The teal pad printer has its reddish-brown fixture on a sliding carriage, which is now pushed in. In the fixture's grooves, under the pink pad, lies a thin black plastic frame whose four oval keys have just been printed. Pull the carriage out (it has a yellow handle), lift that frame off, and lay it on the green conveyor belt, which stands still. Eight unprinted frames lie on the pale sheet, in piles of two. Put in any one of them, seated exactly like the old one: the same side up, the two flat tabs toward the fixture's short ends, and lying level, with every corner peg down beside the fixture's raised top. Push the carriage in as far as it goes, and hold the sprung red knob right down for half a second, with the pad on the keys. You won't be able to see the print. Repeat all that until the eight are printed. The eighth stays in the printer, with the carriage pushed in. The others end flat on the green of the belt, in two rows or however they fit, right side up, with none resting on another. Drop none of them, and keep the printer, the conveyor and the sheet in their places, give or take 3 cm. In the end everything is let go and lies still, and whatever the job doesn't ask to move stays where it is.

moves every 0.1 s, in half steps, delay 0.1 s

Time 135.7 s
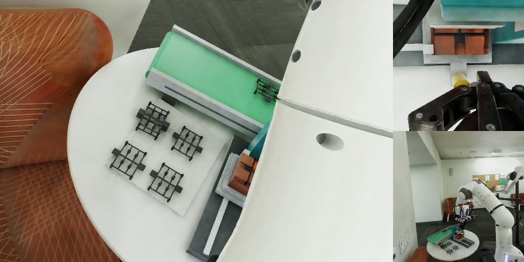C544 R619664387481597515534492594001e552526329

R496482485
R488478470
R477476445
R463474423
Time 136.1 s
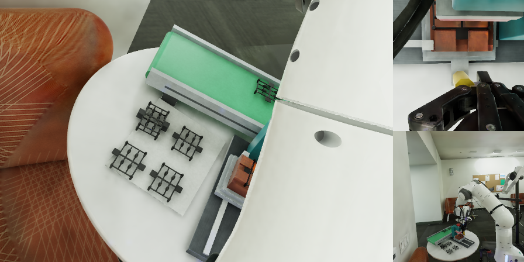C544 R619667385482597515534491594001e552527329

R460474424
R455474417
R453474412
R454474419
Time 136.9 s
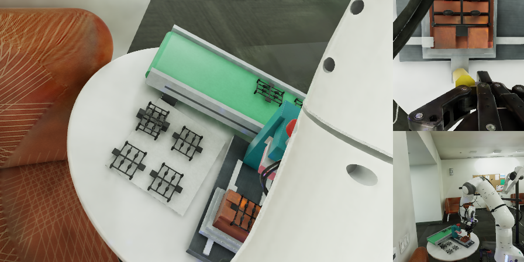C544 R612667363483597515534491594001e552517320

R470474464
R477474483
R480474491
R482476492
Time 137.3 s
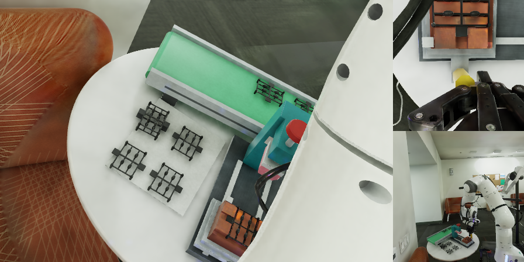C544 R610666358483597515534491594000e552514317

R480466495502498501500
R478456501501500498500
R473436510494500495500
R470420521489502490500
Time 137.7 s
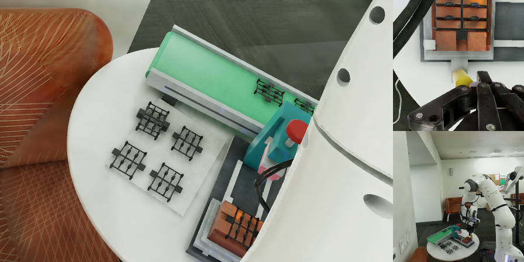C544 R609663358484598515533490594000e550512314

R455428521489502490540
R441442521493504490540
R434464513493504490540
R435480507493506490540
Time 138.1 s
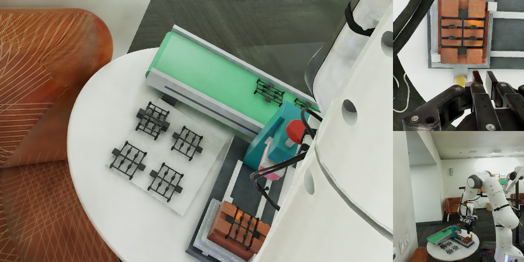C544 R603655359489599508532495595017e545506306

R437490503493506490540
R441496503493506490540
R453504507493504490540
R466512511496504489540
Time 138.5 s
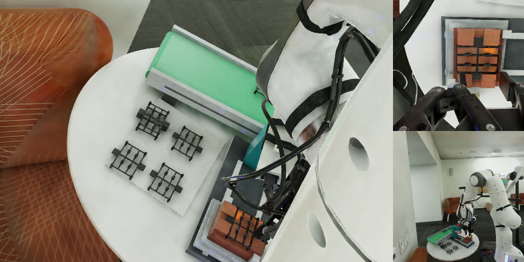C544 R592656357494600503532499595051e541504302

R484506515497504492531
R499514517497504492523
R509518519497504492514
R510520520498506490505
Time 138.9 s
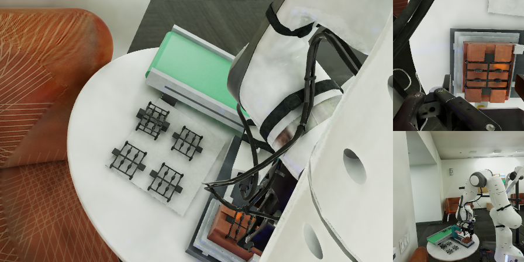C544 R587658356496600501532500595083e539505302

R514522522497504492500
R515520525499504493500
R518518528501504494500
R519516531
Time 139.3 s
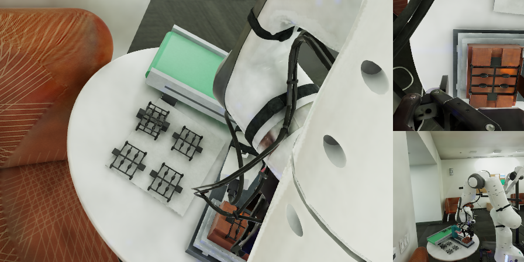C544 R586662355498600499533502594086e537507306

R519516531
R517512530
R517508530
R516502532
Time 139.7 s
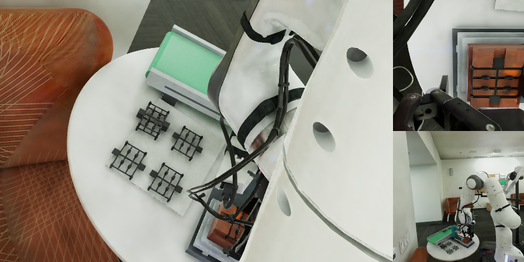C544 R587664355499600499534501594086e536508308

R514500531
R512500530
R512500530
R512500526
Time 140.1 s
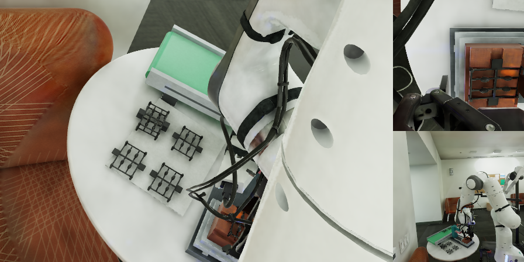C544 R587664356500600499534501594086e536509309

R509502518
R503502508
hold
hold
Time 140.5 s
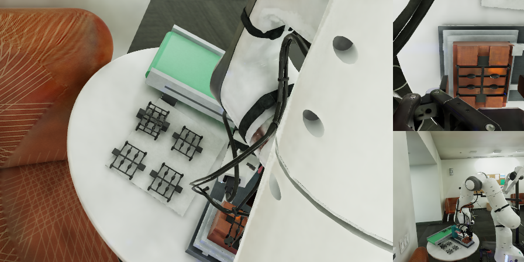C544 R589664359501600500534500594086e536510311

R496498498
R496498498
R496498498
R496498498
R496498498
R496498498
R496498498
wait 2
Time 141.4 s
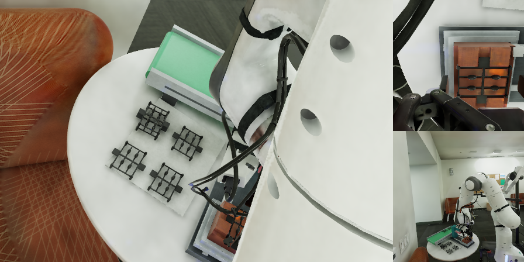C544 R589665359501600500534500594086e536510311

hold
R498496499499500502460
R500496500499500502460
R500496500502500501460
R499496502502500501460
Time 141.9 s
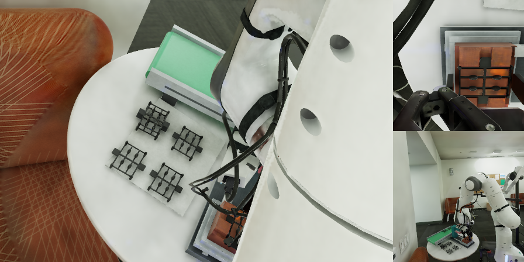C544 R589665358500600499534501594069e536510311

R499498502500498500460
R500498500500498500460
R501500498500498500460
R501500498500500500460
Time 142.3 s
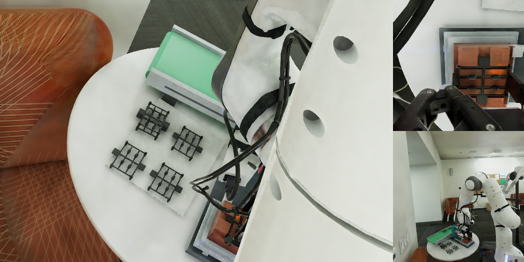C544 R588664359500600500534500594062e536510311

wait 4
R499490497
R499482497
R497466496500496500490
R491456496500494500490
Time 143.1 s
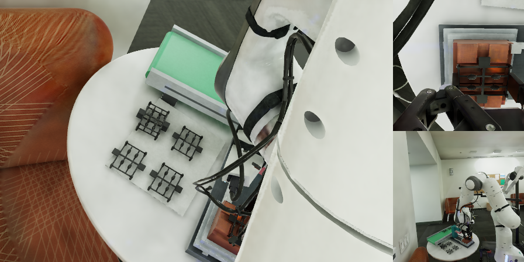C544 R590663359500600500533500594062e536509309

R487426499500484500490
R484402501499476502490
R481376511502466505490
R477360520503458508490e468460379
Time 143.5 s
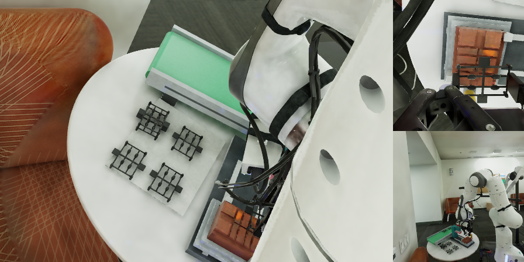C544 R592652358503600499523501597062e537504300

R484348534501450507490e435478403
R495328553501440503490e409492426
R503348559504448497490e412500448
R521342587506450492490
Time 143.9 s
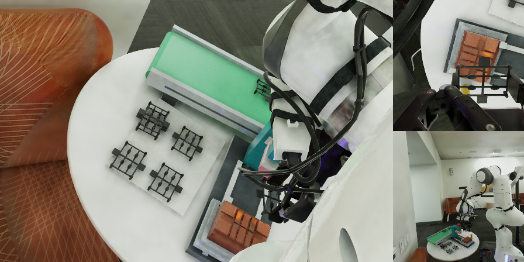C544 R590639359496600498505503600062e536499288

R528352601507450490490
R532378606504454491490
R536402607503458493490
R535422609504462497490
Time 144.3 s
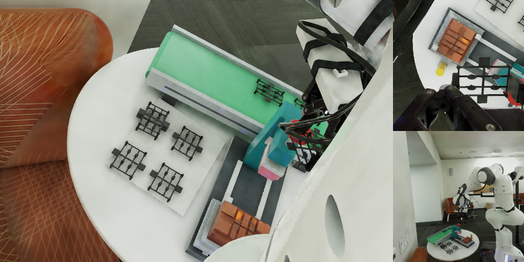C544 R593621370499600498480502598062e533499285

R524444591504472500490
R522458599506474505490
R520464602506474505490
R513468595506480505490
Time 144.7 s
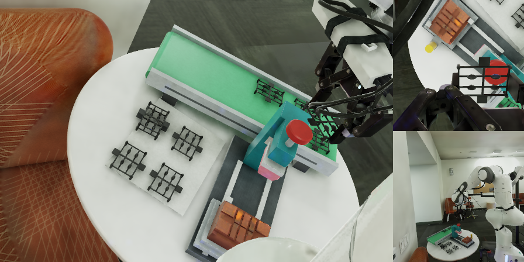C544 R599615379503600496464505593062e546499286

R511468609511480510490e701540486
R505470593511486510490e653538494
R504478604509484509490
R509486613506480505490
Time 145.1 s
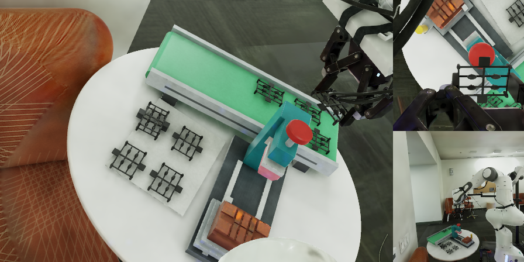C544 R603614388501600497453503588062e569502284

R513490623505474503490
R507488607504480502490
R512496607504480502490
R519500610504476500490
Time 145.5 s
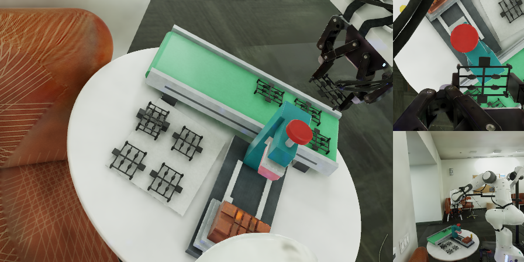C544 R606617398500600497443502582062e584510289

R525502620507470499490
R518496603506476501490
R517506601506476501490
R520514600505472498490
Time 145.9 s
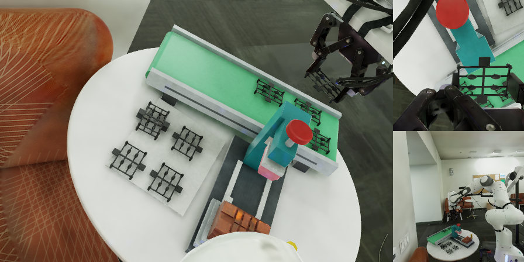C544 R609622408499600497433501574062e593519297

R521522605506468496490
R515508591508476497490
R512516583508476497490
R514524575508474497490
